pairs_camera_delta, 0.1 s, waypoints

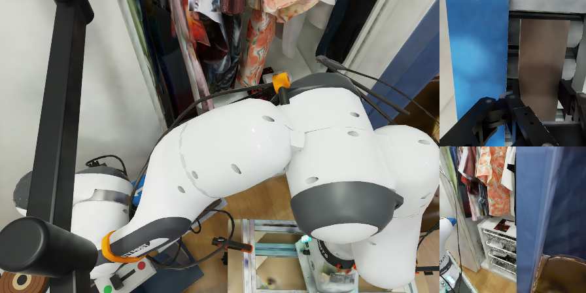R -295 227 771, 1 47 88, 62 69 -37, 45. Camera 968, 0 -45 -89

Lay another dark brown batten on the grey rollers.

position x=-8 y=+0 z=+15 rotation rx=+1.2 ry=+0.2 rz=+1.5 grip=-40
